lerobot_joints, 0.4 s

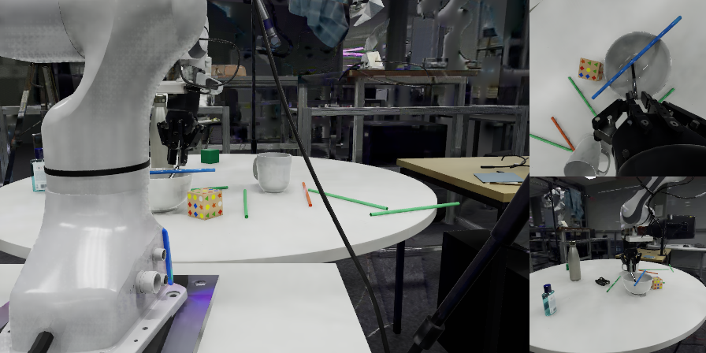R joints -6 18 6 -123 6 132 25, 529 15 103, -16 10 -98, 50 87 0, 25. Camera -490 -190 262, 98 0 -19, 0 -100 0
{"j1.pos": -5.9, "j2.pos": 18.2, "j3.pos": 5.7, "j4.pos": -122.8, "j5.pos": 6.3, "j6.pos": 131.7, "j7.pos": 25.2, "grip.pos": 29}

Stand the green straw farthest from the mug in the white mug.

{"j1.pos": -10.6, "j2.pos": 19.5, "j3.pos": 3.1, "j4.pos": -114.0, "j5.pos": 2.7, "j6.pos": 116.9, "j7.pos": 6.3, "grip.pos": 29}
